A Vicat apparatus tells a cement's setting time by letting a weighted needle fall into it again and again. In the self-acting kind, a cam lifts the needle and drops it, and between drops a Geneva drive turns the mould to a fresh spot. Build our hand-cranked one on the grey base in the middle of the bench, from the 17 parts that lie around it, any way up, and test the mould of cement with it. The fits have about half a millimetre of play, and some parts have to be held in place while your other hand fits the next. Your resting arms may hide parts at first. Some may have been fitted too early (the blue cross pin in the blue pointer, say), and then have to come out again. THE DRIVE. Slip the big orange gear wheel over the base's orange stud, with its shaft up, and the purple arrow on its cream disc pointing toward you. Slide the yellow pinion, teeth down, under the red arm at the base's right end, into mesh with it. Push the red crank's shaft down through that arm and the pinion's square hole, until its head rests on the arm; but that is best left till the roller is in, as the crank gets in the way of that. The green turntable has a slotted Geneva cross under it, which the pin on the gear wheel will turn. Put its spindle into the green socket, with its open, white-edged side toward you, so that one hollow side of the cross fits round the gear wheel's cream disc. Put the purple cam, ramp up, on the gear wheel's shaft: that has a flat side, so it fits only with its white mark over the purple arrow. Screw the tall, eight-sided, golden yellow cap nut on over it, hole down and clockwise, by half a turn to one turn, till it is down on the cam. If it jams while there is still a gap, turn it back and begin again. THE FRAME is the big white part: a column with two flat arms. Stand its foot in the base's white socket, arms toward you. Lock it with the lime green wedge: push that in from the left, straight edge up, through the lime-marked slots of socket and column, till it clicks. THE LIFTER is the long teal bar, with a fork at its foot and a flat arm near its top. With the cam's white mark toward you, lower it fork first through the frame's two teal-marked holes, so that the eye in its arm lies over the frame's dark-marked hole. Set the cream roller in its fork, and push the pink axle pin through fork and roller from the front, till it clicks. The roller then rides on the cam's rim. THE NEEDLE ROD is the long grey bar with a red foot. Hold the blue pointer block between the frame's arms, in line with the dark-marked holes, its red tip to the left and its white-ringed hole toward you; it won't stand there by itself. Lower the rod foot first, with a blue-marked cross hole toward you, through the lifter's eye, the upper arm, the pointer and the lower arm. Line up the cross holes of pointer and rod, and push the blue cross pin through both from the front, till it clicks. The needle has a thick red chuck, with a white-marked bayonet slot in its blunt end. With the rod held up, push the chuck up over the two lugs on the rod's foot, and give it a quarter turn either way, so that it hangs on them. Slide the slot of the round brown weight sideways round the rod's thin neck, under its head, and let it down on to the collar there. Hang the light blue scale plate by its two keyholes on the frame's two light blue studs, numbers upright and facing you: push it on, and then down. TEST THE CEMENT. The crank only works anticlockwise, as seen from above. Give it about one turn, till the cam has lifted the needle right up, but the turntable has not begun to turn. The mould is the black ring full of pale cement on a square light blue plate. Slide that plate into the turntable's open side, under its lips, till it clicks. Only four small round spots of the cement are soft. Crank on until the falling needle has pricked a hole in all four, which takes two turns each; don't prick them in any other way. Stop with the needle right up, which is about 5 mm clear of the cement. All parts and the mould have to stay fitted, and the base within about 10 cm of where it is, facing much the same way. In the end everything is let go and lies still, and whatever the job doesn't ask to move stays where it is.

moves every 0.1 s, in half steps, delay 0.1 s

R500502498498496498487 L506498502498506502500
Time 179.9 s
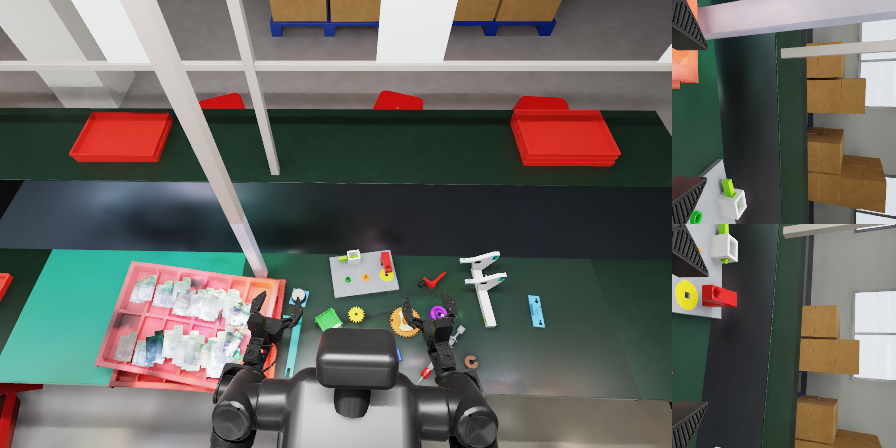C558 R562789363489526596599498512108e575765214 L447794366519527594598498480108e421770221

R498502498496492494487 L512498505496510502500
R500502496493482488476e581480511 L525488513494520504500e434500536
R498504494491472485481e601472518 L535486516492530506500e417502555
R500508492489468479475 L537480522493534510500
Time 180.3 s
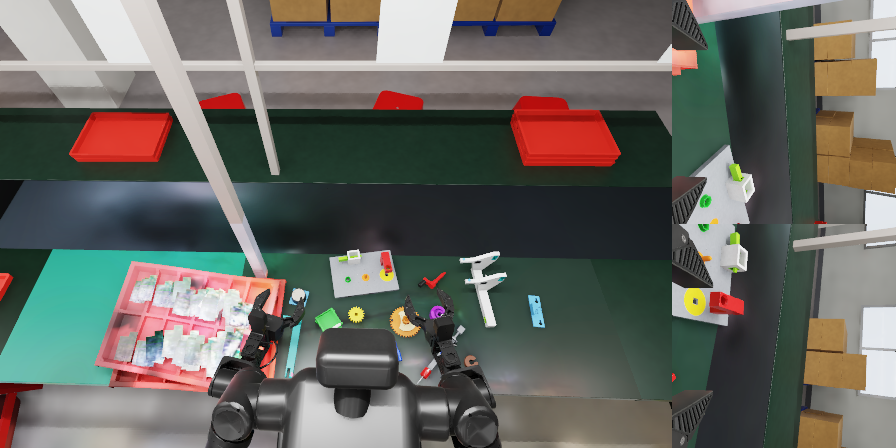C558 R561790362481530593597494522090e583763215 L451795367530532590595498469108e413770225

R500506492489470481483 L539482522491536511500
R500504494489468481476 L539478524491536511500
R502504494489468481483 L539478524491536511500
R502502496489470479475 L539478524493536510500
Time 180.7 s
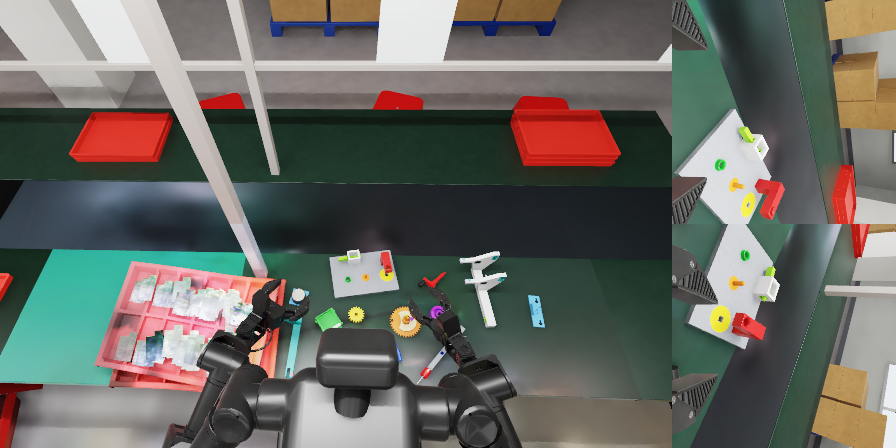C558 R560792360465542584588485545064e598758220 L461793370550542576583500445108e399771242

R502504494489470479482 L537482524491534511500
R500504496489468481489 L541484524488534509500
R502508496489468481500 L541482524490536509500
R502508496489468481500 L523490517496520506500
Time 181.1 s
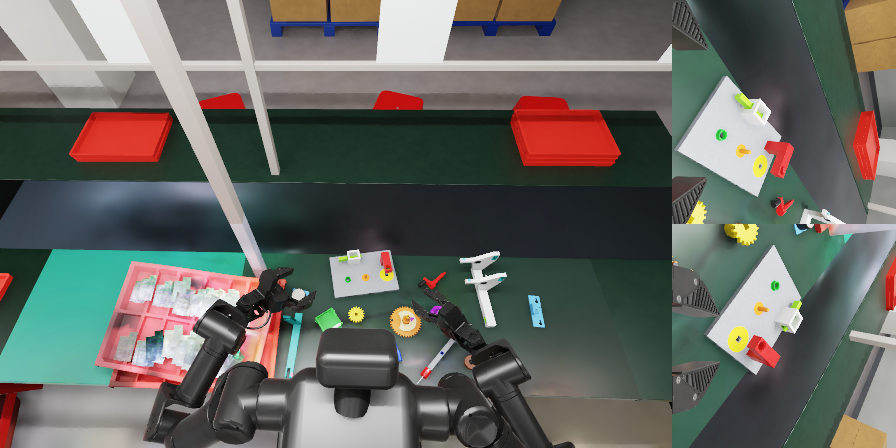C558 R559794358453555569572479566044e611753229 L469790374565551557566500425108e390770263

R502512496489468481500 L505496510
R502514496489468481500
R502514496489470481500
R502516496489470481500
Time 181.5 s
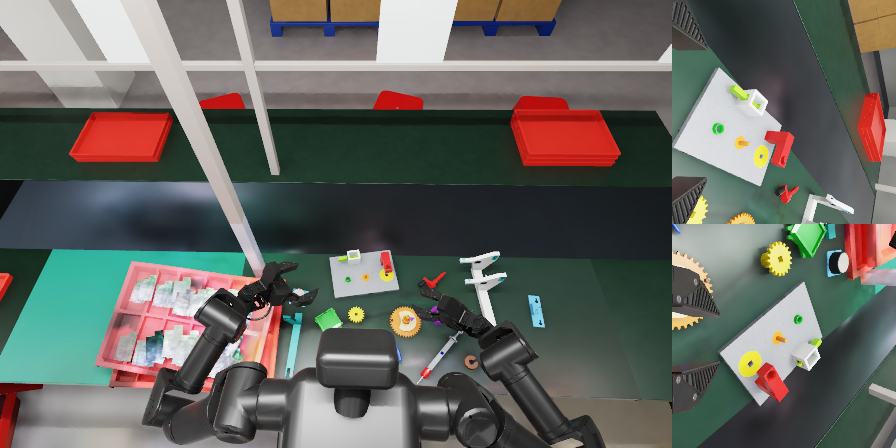C558 R558797356447567551551477583044e622746241 L471789375567553553562500422108e388768270

R502518496489468481500
R500520496489468481500
R500522496489468481500
R500524494489468481500
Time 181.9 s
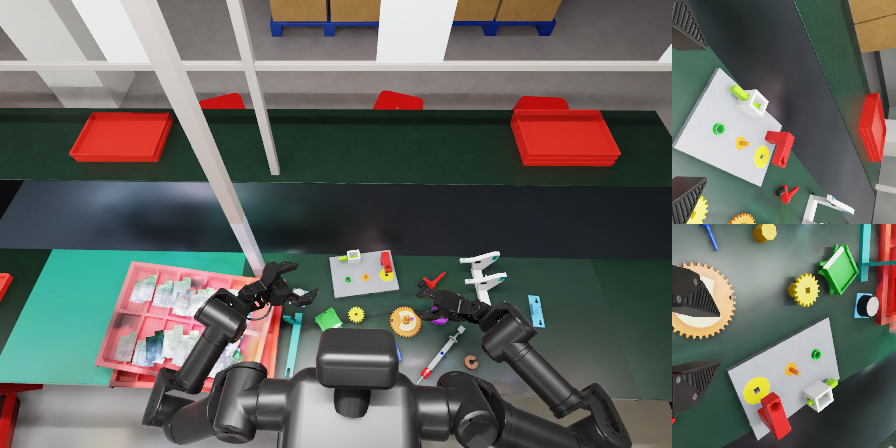C558 R558801355447577535531479593044e629738253 L471789375566553553562500422108e388768270

R502526494489468481500
R502526492487466481500
R504526492487468479500
R514518499493482484500
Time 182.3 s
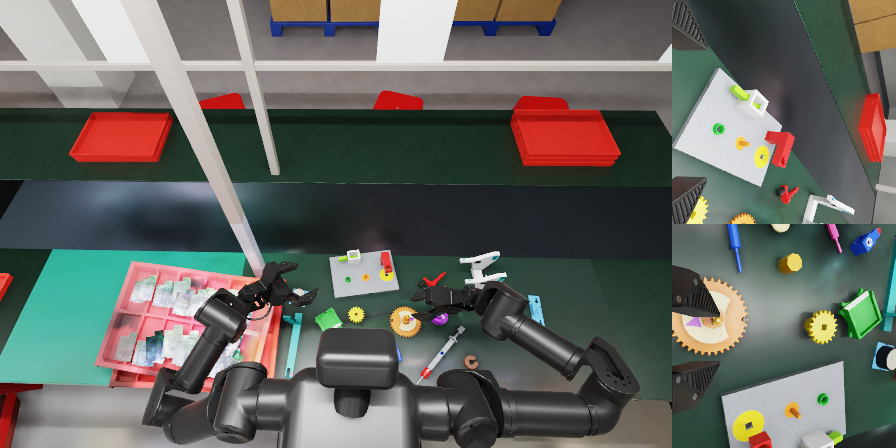C558 R556806353451586514503486599044e633718275 L471789375566553553562500422108e388768270

R514522491491482485500e478446561
R503524488489480487500e477470557
R498516494493478488500
R500510496496490494500
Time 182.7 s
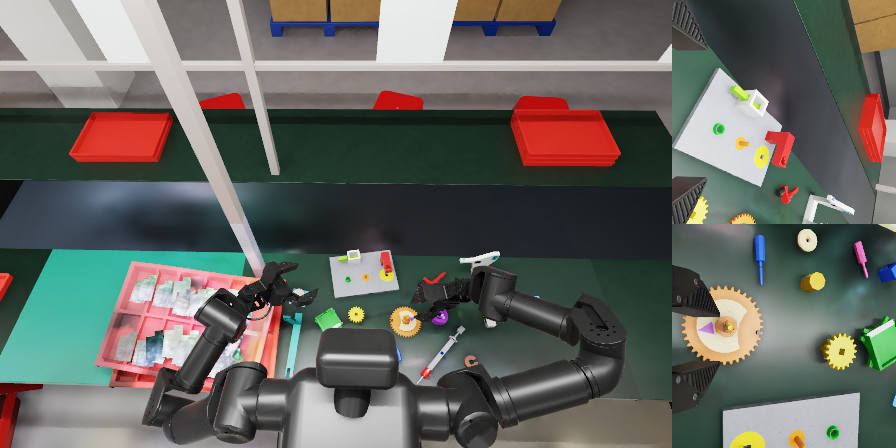C558 R558809351459591502487492599044e629701291 L471789375566553553562500422108e388768270

R502510498496490494500
R500514496493484490500
R500516496493482488500
R500514496493484490500
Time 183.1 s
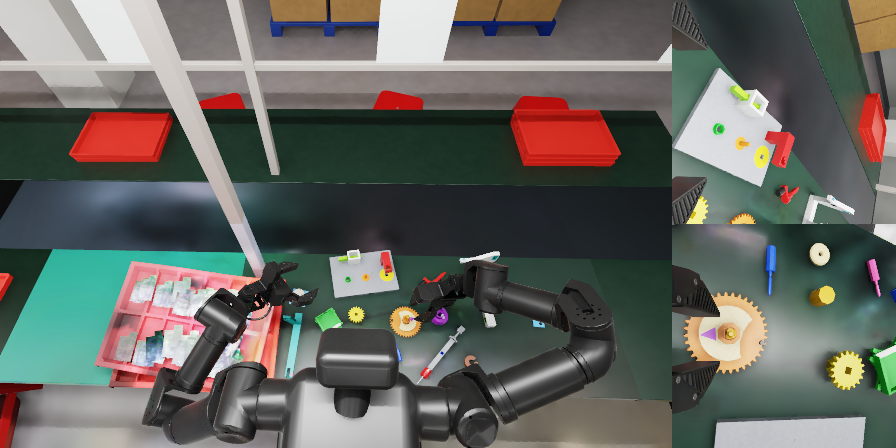C558 R558811351463593496479496598044e625698298 L471789375566553553562500422108e388768270

R500508498498492496500
hold
hold
hold
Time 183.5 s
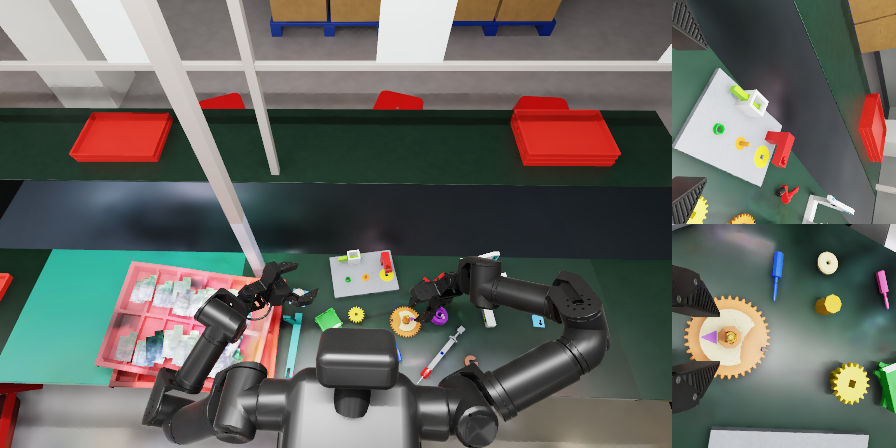C558 R558813350467594491472499596044e622696303 L471789375566553553562500422108e388768270

hold
R496506498
R492512496
R482524493
R473536490
R475538487
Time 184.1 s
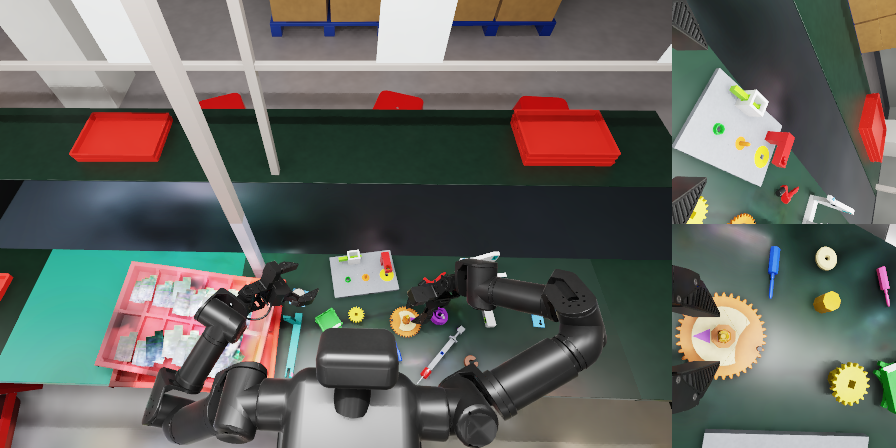C558 R555817350467594492473499596044e621697305 L471789375566553553562500422108e388768270

R479536489496500500500
R490522497
R496508498
hold
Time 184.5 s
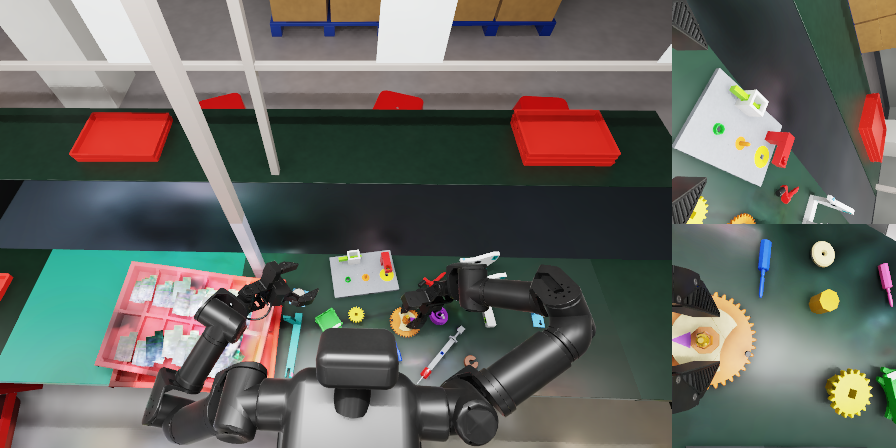C558 R552822348467594490473500596044e619699310 L471789375566553553562500422108e388768270

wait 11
R504490502
R508480504
R516456505
R520438505
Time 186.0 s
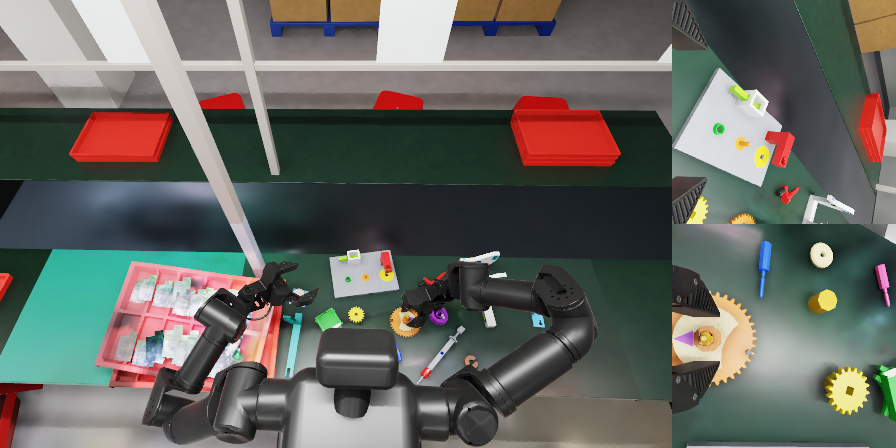C558 R553819348467594490472501596044e620698308 L471789375566553553562500422108e388768270

R515418509
R508406508
R502440508
R500480506
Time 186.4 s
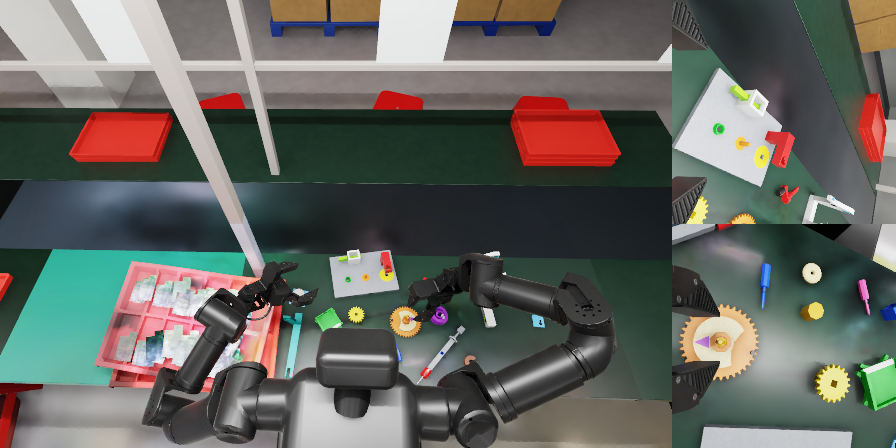C558 R555806348467594489472501596044e623693300 L471789375566553553562500422108e388768270

hold
hold
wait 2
R508500500500500498500e502500494
R530498502502504496500e511504479
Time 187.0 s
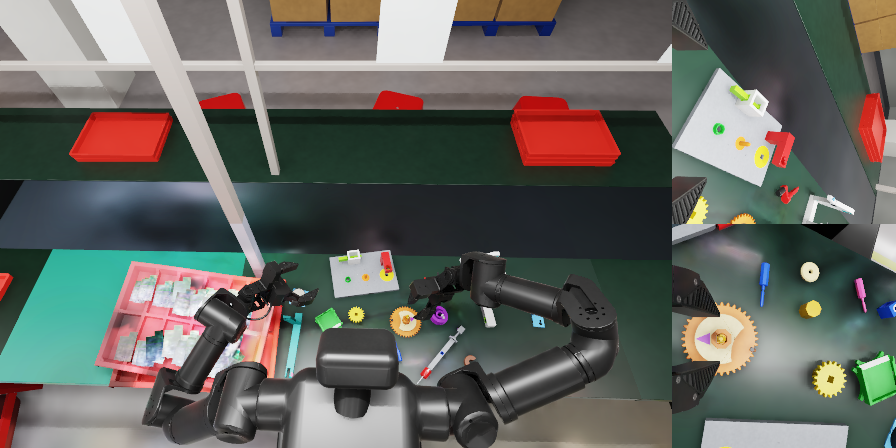C558 R555803349467594490473500596044e624693298 L471789375566553553562500422108e388768270

R554496503502508494500e522512459
R572494500502512494500e531522442
R574496498502514494500e534536430
R566500492502512496500e532554428
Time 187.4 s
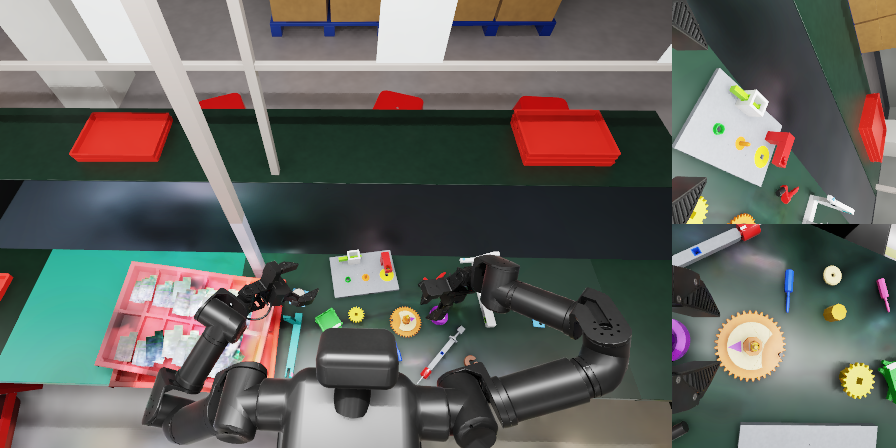C558 R568803349472596493478501598044e629697289 L471789375566553553562500422108e388768270

R545504489500510500500e526572432
R519510491500508504500e519588443
R490512497500504506500e508600461
R462510500498498508500e499610480
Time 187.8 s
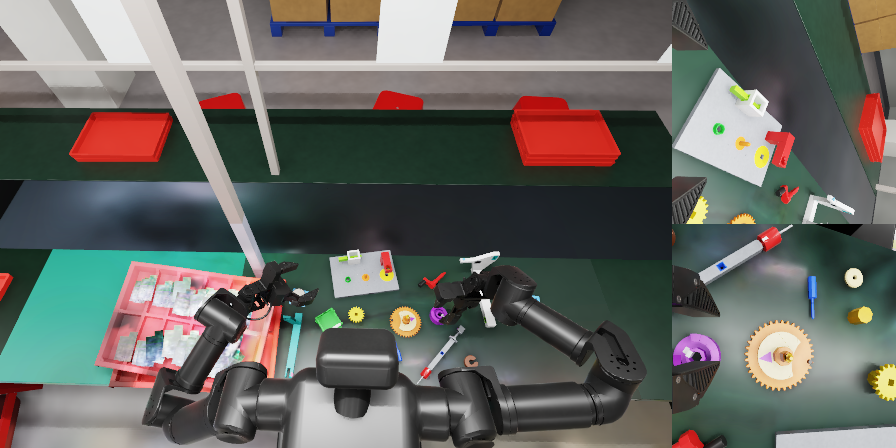C558 R577805346473596493484503599044e633711278 L471789375566553553562500422108e388768270

R435504512501494510500e488606503
R427500516502490508500e479592519
R421494517504486508500e476576529
R429490516504486506500e476560533
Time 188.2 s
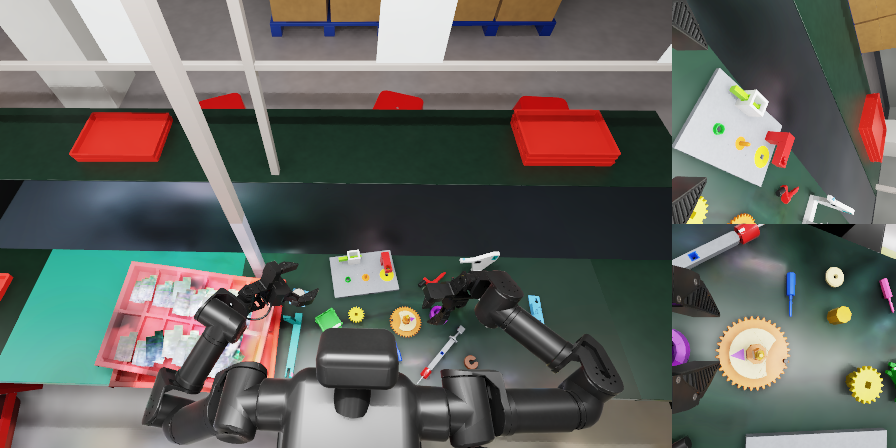C558 R565807347469595491479502598044e631731278 L471789375566553553562500422108e388768270

R443488515502490504500e478542531
R465490512502494502500e485524521
R484496505e494510508
R496500500
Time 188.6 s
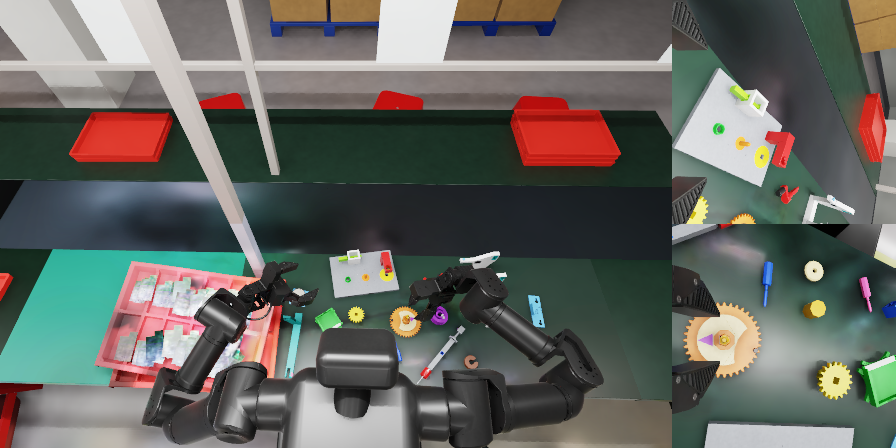C558 R556805349467594491473500596044e627739283 L471789375566553553562500422108e388768270

hold
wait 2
R498508500
R496514500
R492534498
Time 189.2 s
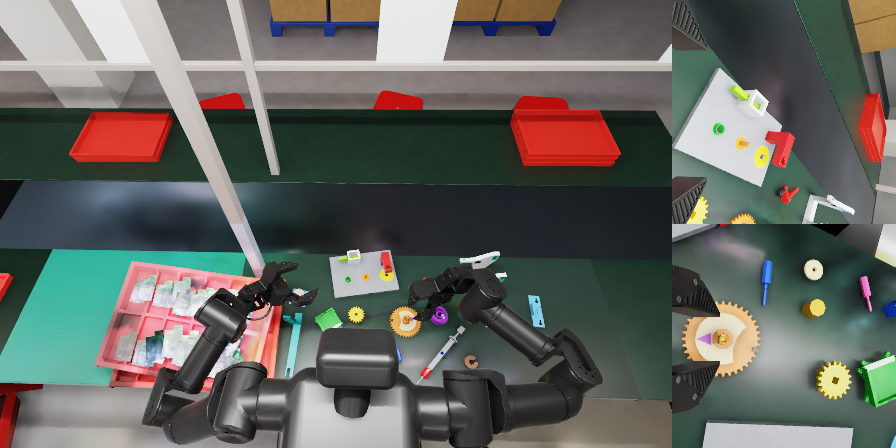C558 R555806349468594491473500596044e627740283 L471789375566553553562500422108e388768270

R490548497
R488558493
R488562495
R488554493
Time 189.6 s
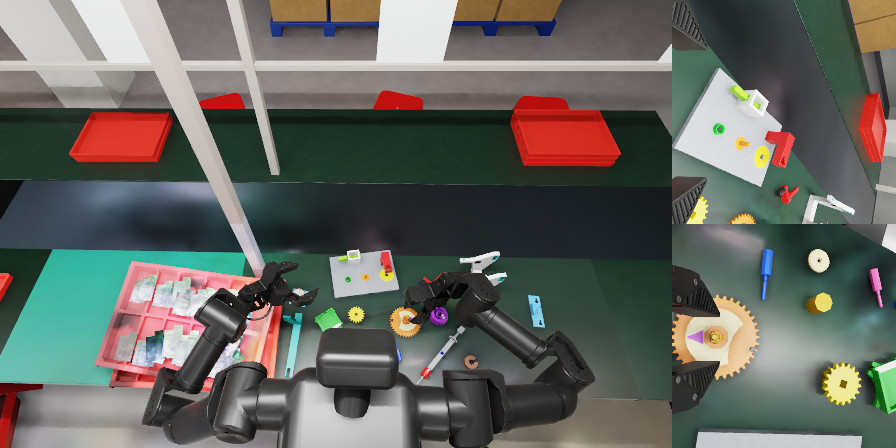C558 R553815349468594491473499596044e625744283 L471789375566553553562500422108e388768270

R488544493
R490536495
R490532495
R494518496
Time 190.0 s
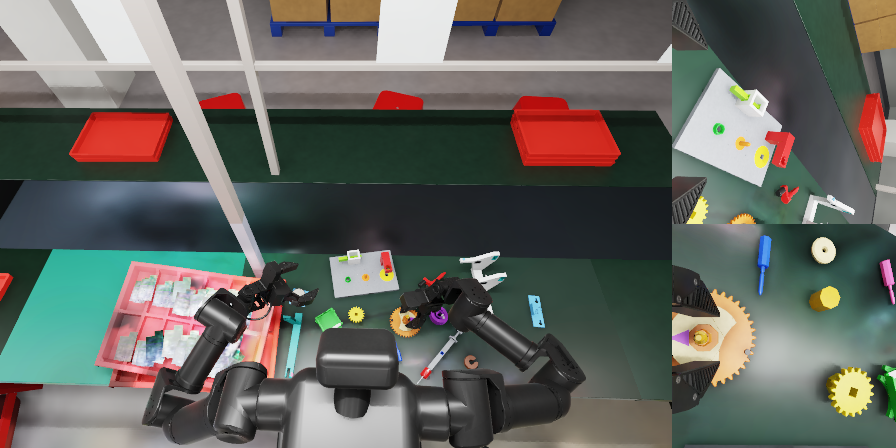C558 R551824348468594491473500596044e623748283 L471789375566553553562500422108e388768270

R498506498
R500502500500498502460
R500502500500498500460
R502500502500502500466
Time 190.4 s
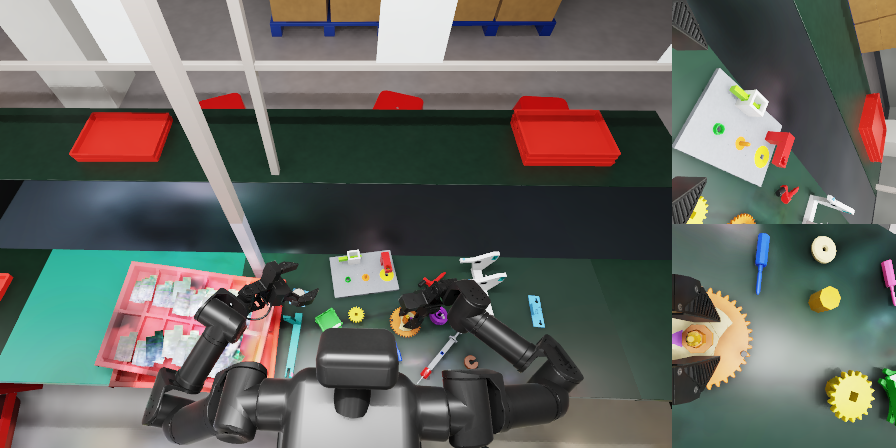C558 R550825348467594490472500596034e622749283 L471789375566553553562500422108e388768270

R500500500500500500473
R500500500500500500473
R502500500500500500473
R502494500
R502488500
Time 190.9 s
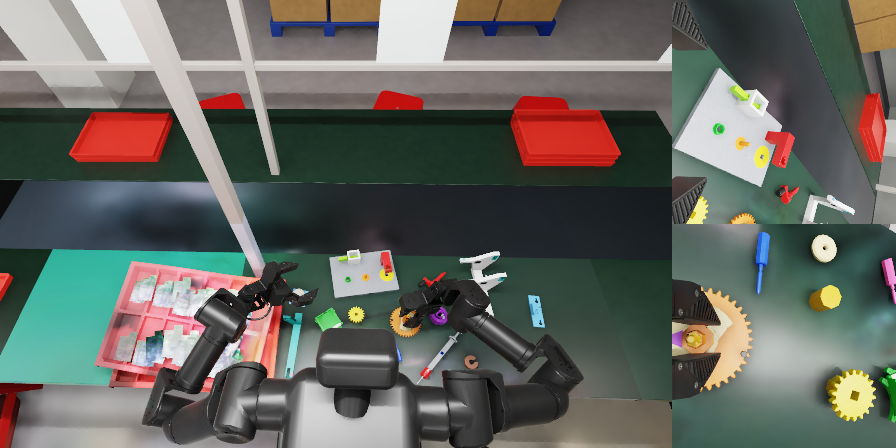C558 R550825348467594491472500596027e622749283 L471789375566553553562500422108e388768270

R498472500
R498460502
R498450504
R500444504
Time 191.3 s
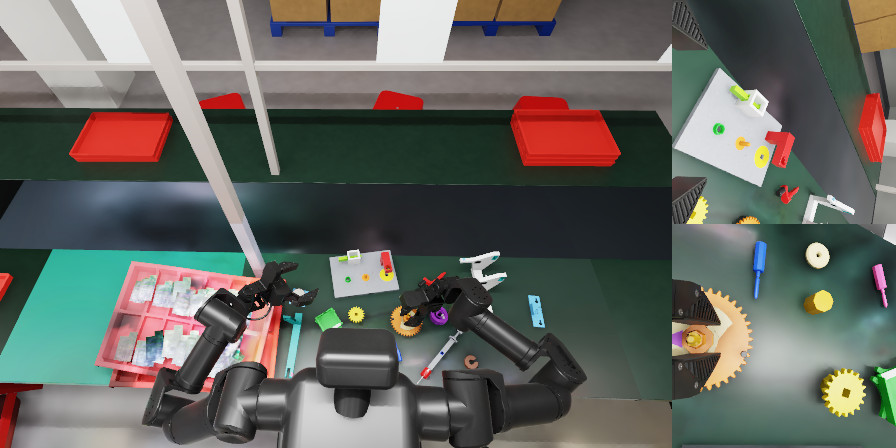C558 R551821347467594490473501596027e623748283 L471789375566553553562500422108e388768270

R500464504
R500486504
hold
hold
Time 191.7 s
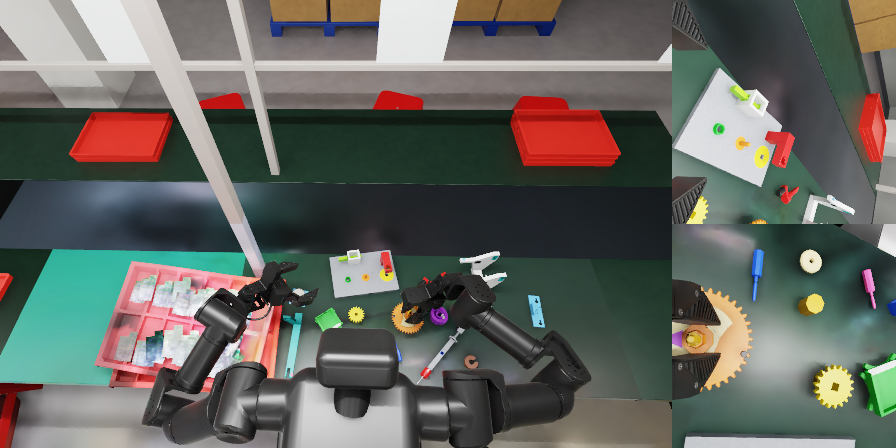C558 R551814348467594491473500596027e624745284 L471789375566553553562500422108e388768270

R488492503498502500490 L502500496504504502483
R476486505496504502490 L506500494508506502483
R453472511494506504490 L511504485512508503468
R441464516490510505490 L513504479516512507476
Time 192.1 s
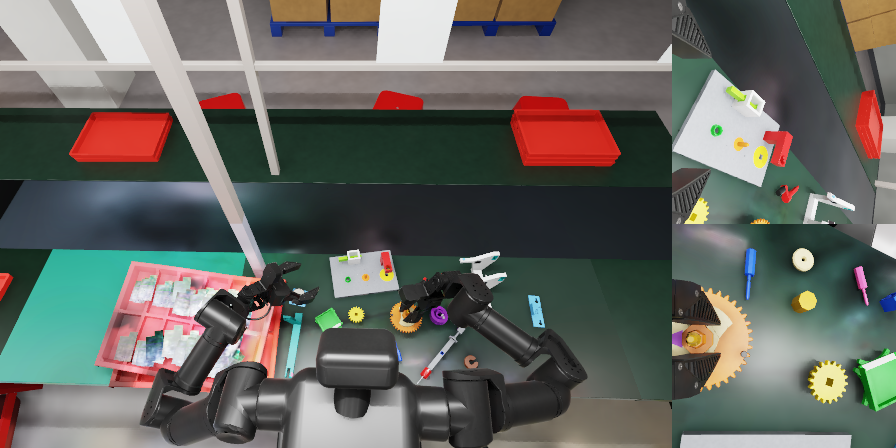C558 R549813348467594489474502597027e623747285 L471788375567552554561504421098e387768269

R443464515492508504490 L515504477514512505485
R443464515492508504490 L515504479516510505477
R439462516490510505490e466502562 L515504479518512505481
R435460518490510505490e466492568 L517504477518514505486
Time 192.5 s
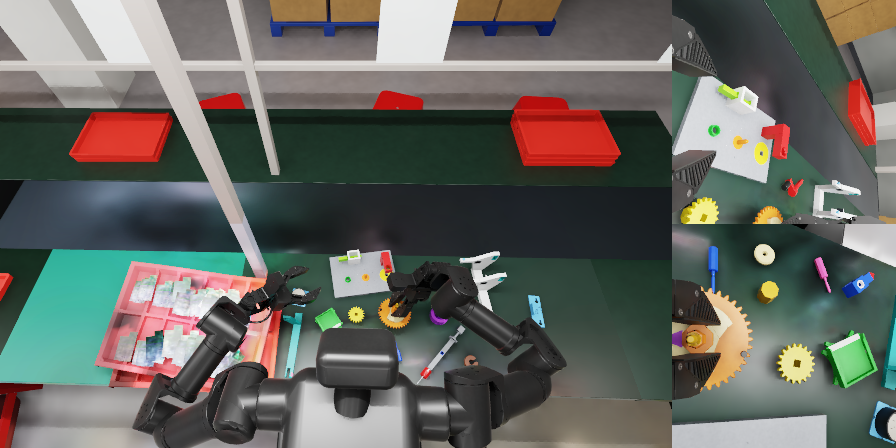C558 R539806350464592485482509598027e616753294 L473788373568548556555517418070e385765265

R439458522492510502490 L515508477516512507477
R437458518490510503490 L515508477516512507481
R437460516490510505490 L515504479518512507486
R437460518490510505490e458478561 L513506479518512507477
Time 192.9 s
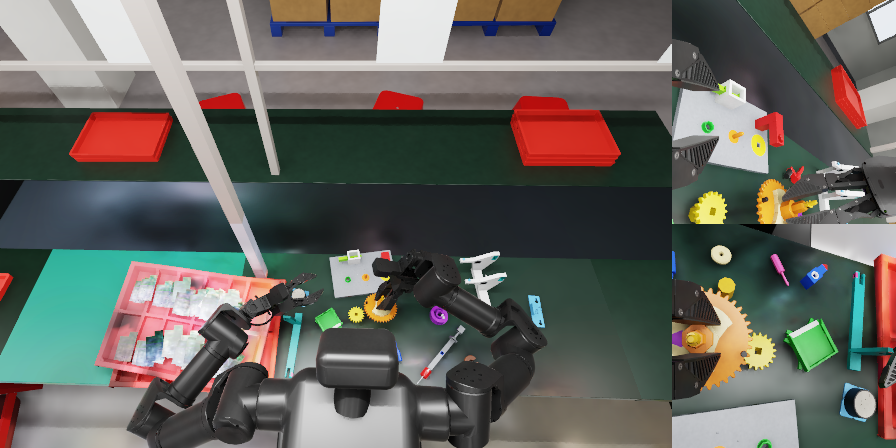C558 R525798354460589480491518598027e607752308 L476788368571542556544534417042e383762262

R437460518490510503490e458470563 L513506479518512505481
R441458522492510502490 L511506479518512505486
R463474510496504502490 L515506477523514509495
R488492503 L519506475527516510500
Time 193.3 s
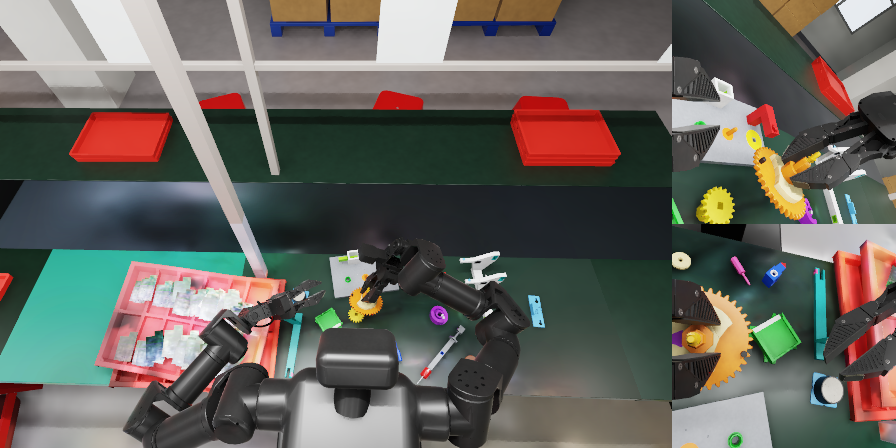C558 R513791357456587477498525597027e599748318 L479788365574537555535549420022e382760260

L518506471529518508500
Re508482506 L518506471529518508500
Re508480506 L518508471527516510500
R502498504 L518506473527516510500
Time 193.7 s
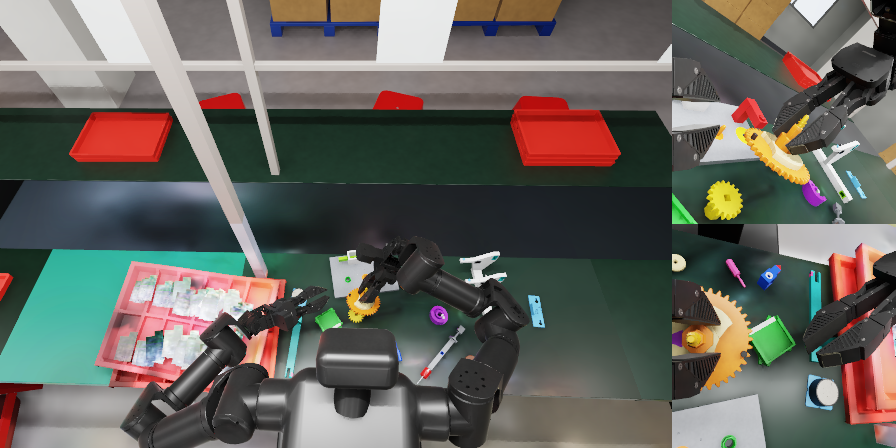C558 R512790356456586476497525597027e598747320 L483788360579531553521568430022e380759260

R498500500 L518504473529518508500
R498500496 L518504473529518508500
R498500498 L516504473529516510500
L519502475529516510500
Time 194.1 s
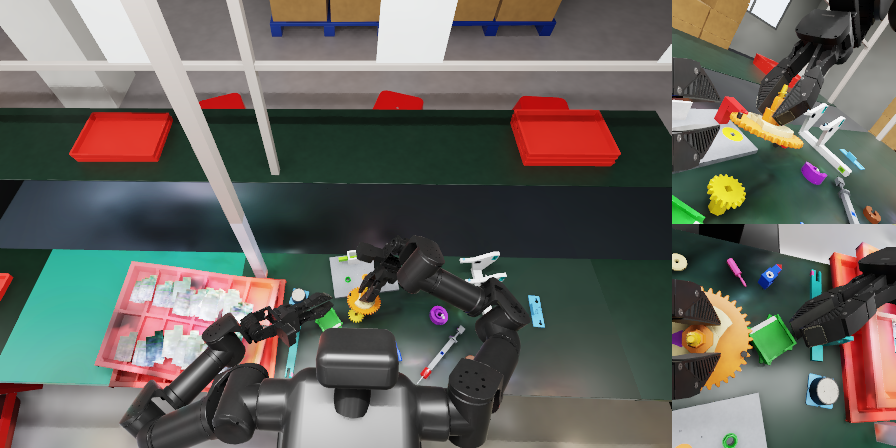C558 R512790357456587476497525597027e598746320 L486789355583526550509582443022e380758261

L511500485516510505500
Re508486504 L509500487514510503500
Re508486504 L511500483518512507500
R502498504 L511502483516510505500
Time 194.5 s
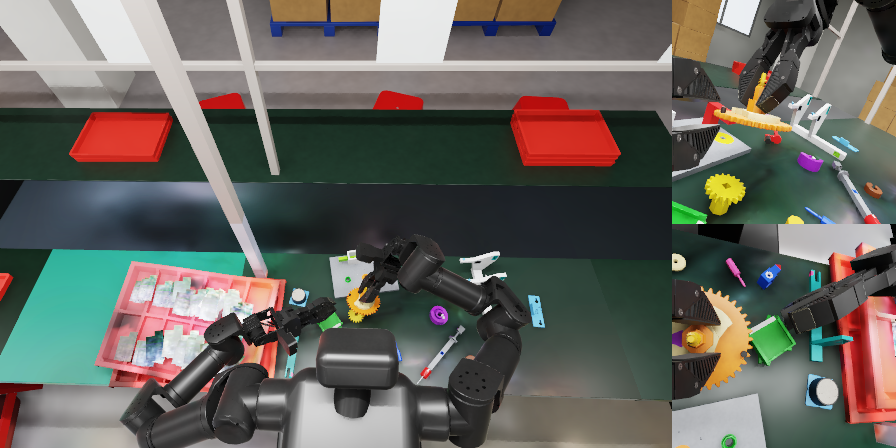C558 R512790356456586476497525597027e599745320 L489789351586523546499590457022e379758262

L507498490510506501500
L508500492508506504500
L509500489512508505500
L509498485514508503500
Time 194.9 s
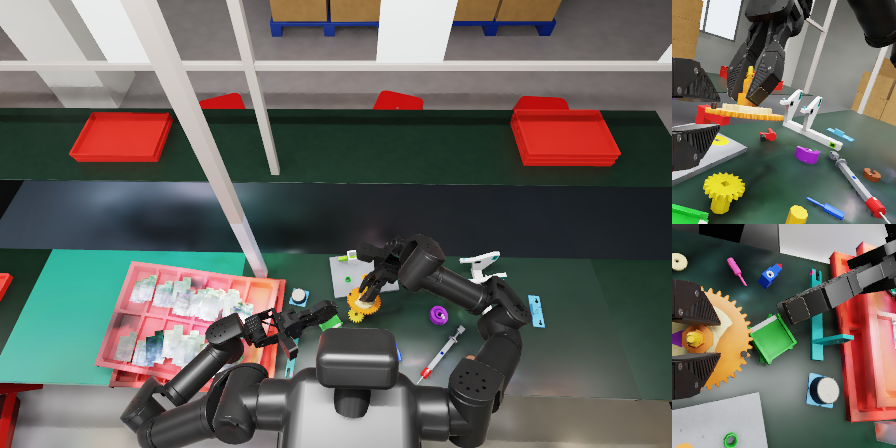C558 R512790357456587476497525597027e599744320 L491790348588522543493594467022e379758263

L509498485514508503500
L507500490508506504500
L506498494
L504498496
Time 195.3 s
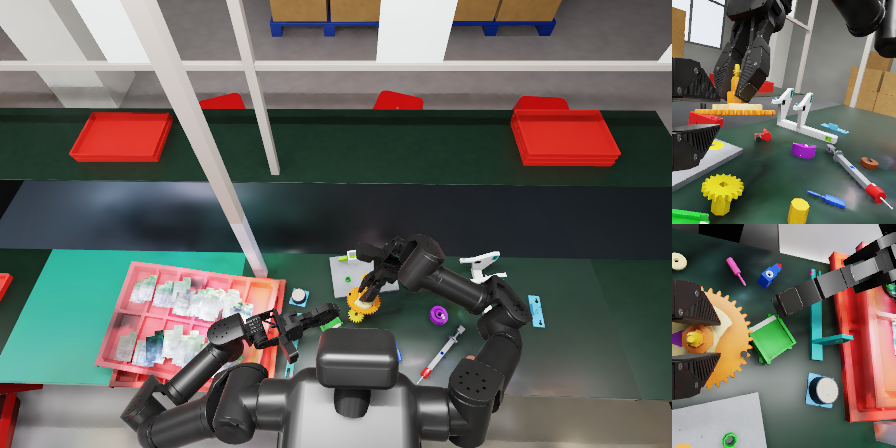C558 R512790357456587477497525597027e599744321 L492790347589521541489596475022e379758264

hold
hold
L508502500
L514504505
L527506512
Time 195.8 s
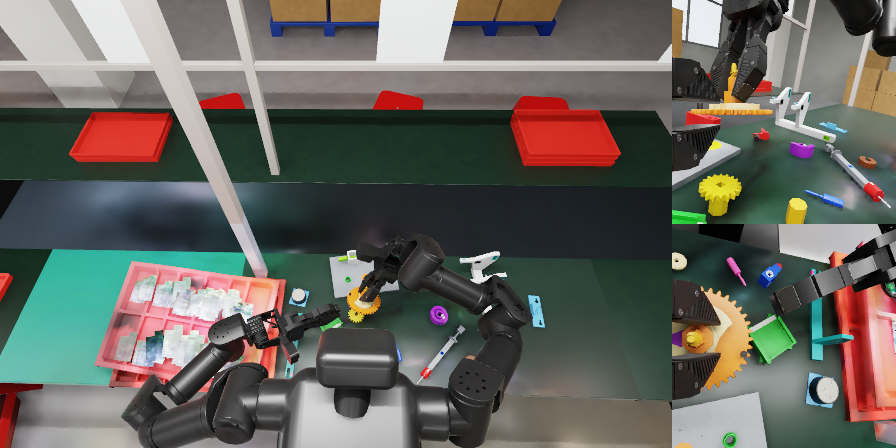C558 R512790357456587477497525597027e599744320 L493790346589521540489596475022e380759264

L531508518
L525504515
L521502513
L521504511
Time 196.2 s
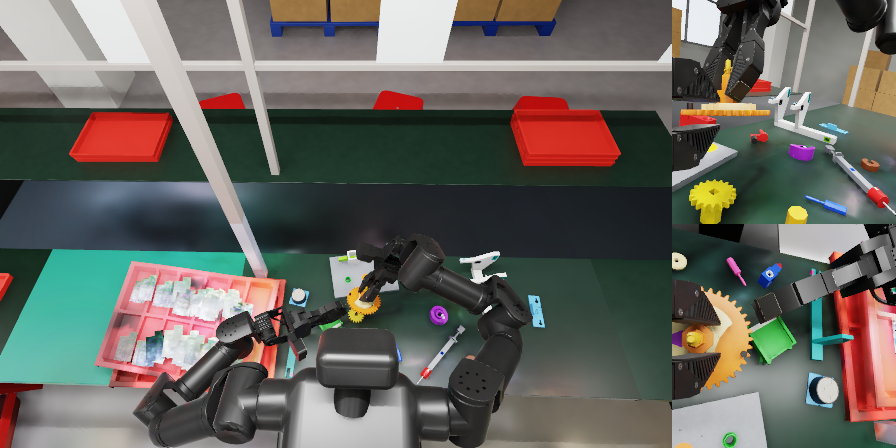C558 R512790357456587477497525597027e599744320 L498791349589521540489596475022e383763267

L519504509
L513504509
L510504507
L512504507
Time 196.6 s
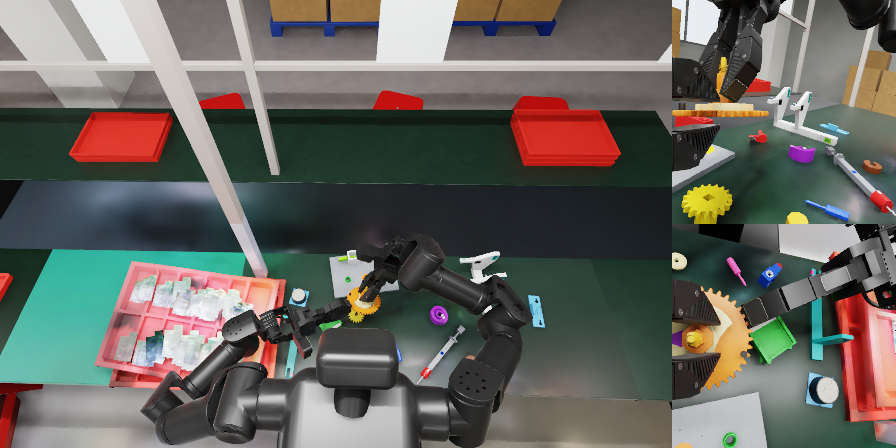C558 R512790357456587477497525597027e599744320 L502791350589521540489596475022e387767268

L512504507
L513504509
L508502506
L502502502
